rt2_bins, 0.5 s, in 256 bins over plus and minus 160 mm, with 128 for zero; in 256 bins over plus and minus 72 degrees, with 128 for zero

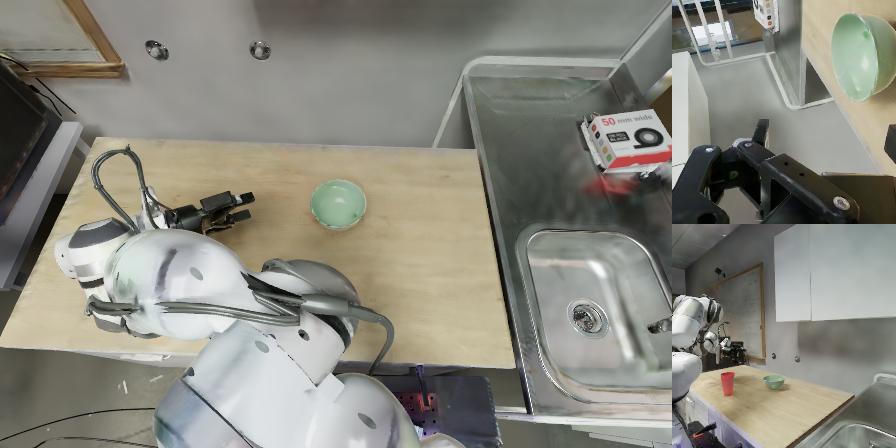R 516 275 210, 47 -85 -24, 7 31 -95, 88. Camera 143 86 855, 45 0 -89, 1 -100 0

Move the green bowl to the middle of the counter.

0 154 88 102 169 155 135 0
